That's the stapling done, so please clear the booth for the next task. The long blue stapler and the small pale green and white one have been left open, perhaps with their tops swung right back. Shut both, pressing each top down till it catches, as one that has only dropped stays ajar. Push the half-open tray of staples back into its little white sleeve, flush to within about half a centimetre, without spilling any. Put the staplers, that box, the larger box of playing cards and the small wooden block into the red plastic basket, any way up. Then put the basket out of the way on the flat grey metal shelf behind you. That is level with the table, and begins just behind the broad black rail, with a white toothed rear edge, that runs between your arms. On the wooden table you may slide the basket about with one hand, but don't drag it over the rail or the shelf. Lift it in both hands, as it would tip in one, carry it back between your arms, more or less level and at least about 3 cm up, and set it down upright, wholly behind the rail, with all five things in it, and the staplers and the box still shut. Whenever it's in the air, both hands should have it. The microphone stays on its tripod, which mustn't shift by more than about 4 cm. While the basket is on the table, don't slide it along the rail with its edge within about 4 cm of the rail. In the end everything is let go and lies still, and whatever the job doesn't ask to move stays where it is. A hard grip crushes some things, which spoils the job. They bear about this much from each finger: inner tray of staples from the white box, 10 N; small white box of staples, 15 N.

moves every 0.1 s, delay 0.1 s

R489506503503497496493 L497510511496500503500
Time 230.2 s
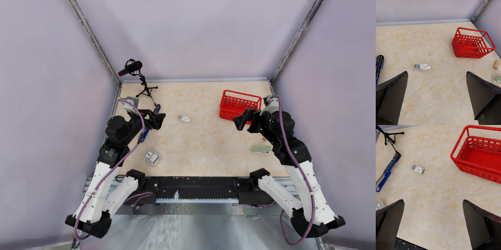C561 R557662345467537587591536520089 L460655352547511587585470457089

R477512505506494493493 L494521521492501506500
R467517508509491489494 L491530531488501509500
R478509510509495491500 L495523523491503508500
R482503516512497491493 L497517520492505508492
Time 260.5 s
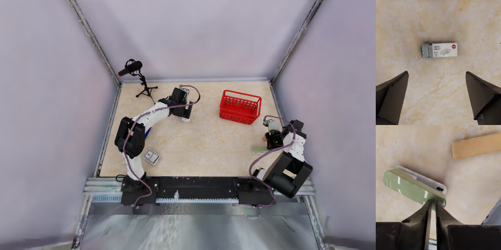C561 R608727336487592538594499534007 L485718389521582553594498466087

R501503500 L508536519503497500500
R500501500 L507530516503497499500
R499485501 L504521511503498499500
R497470502500499501500 L502512507504498499500
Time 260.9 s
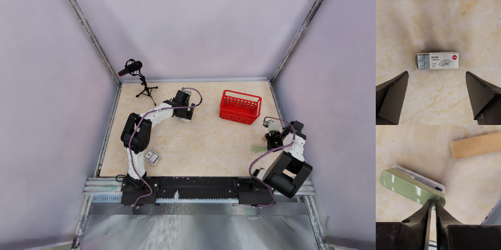C561 R608728336488591539594498535007 L487728393519583553595499468087

R496456503 L500512505504498499500
R497459503 L499514502
R490460507500495501507 L497519499
R482464509499492503507 L496522498
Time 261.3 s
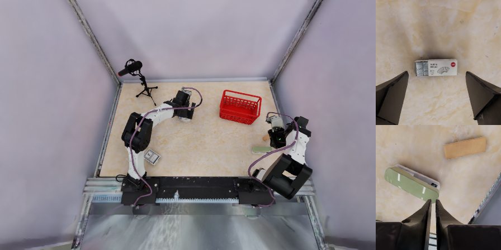C561 R609719337489591540594496535008 L488728395521581556595498468087

R477458516499488503506 L496523497
R481466514499490503500 L496520497
R479469515499489503507 L496515497
R475472516498488503506 L497510498
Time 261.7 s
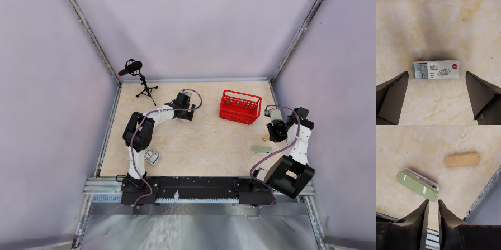C561 R606709342485591540590496543015 L488732395520581555595498468087

R471467522499485503505 L497508498
R469468529500482502508 L496509497
R468474530500482503507 L496509497
R469481526499483503505 L496508497
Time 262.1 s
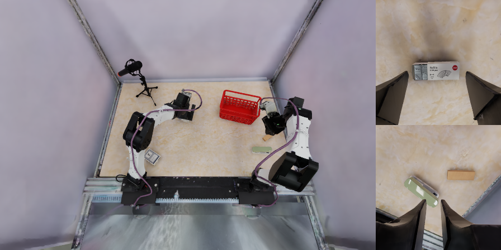C561 R599702350478590537582497557025 L488733395520581556595498469087

R468487527499482503507 L498505499
R467488529500481503507
R470489527501482503505
R469491529501481503521
